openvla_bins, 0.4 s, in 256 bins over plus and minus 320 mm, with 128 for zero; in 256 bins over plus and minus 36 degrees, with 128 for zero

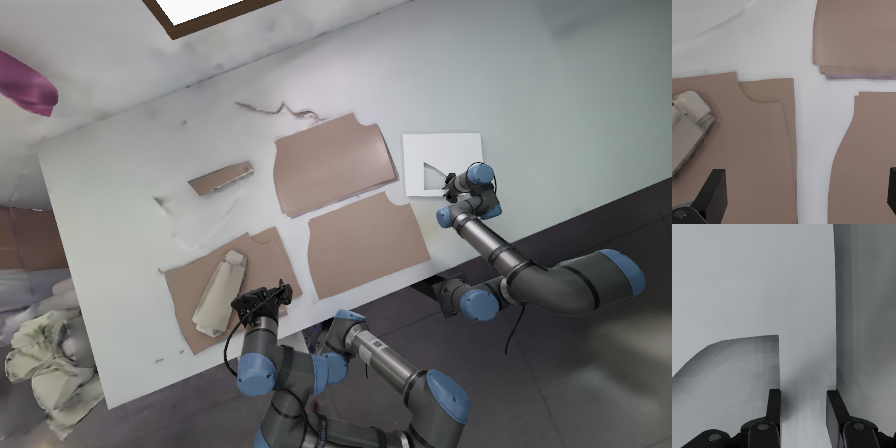R 509 -149 1233, 0 8 100, 2 100 -8, 26. L -207 190 800, -17 -37 91, 93 -37 2, 88. Camera 1238, 0 -8 -100

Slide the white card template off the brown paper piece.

128 128 130 128 128 128 0 128 128 128 128 128 128 255
